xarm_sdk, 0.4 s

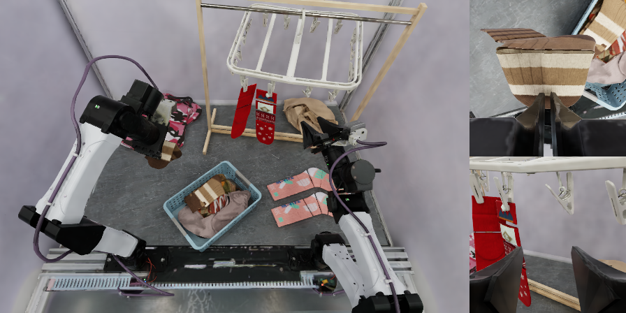R 292 -240 371, 86 32 39, 34 -94 0, 49. L 227 206 301, 42 -12 -90, -32 -95 -3, 5. Camera -193 1 891, 57 -2 -82, -1 -100 2
right.set_servo_cartesian([291.8, -239.6, 370.9, -0.3, -66.9, -159.6])
right.set_gripper_position(484)
left.set_servo_cartesian([227.4, 205.9, 301.2, -178.1, -26.0, -19.6])
left.set_gripper_position(46)

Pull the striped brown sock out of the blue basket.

right.set_servo_cartesian([291.8, -239.7, 370.8, -0.3, -66.9, -159.6])
right.set_gripper_position(495)
left.set_servo_cartesian([283.0, 230.0, 322.8, -179.0, -33.6, -25.9])
left.set_gripper_position(0)
